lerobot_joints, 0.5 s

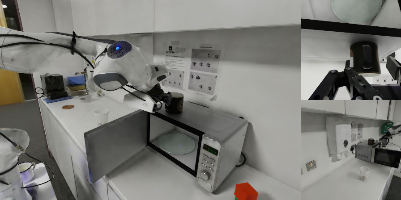R joints 52 -20 -81 -110 23 139 -60, 592 -328 342, 73 18 -66, -23 97 1, 58. Camera 107 -793 577, 63 71 -32, 75 -66 2
{"j1.pos": 51.7, "j2.pos": -19.8, "j3.pos": -81.2, "j4.pos": -109.6, "j5.pos": 23.4, "j6.pos": 138.8, "j7.pos": -60.3, "grip.pos": 67}

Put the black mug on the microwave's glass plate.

{"j1.pos": 70.2, "j2.pos": -20.8, "j3.pos": -95.8, "j4.pos": -108.9, "j5.pos": 22.8, "j6.pos": 145.6, "j7.pos": -60.5, "grip.pos": 66}
